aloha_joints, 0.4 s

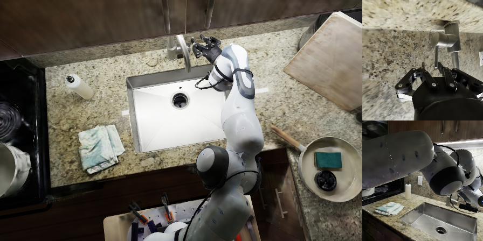R joints -49 69 40 -68 70 148 -116, 850 -248 136, 87 41 -28, -38 91 17, 46. Camera 276 -63 1115, 21 -4 -98, -18 -98 0
[-0.852, 1.200, 0.700, -1.185, 1.228, 2.584, -2.017, 0.52]

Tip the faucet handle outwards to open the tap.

[-0.814, 1.318, 0.665, -1.011, 1.191, 2.534, -1.984, 0.52]
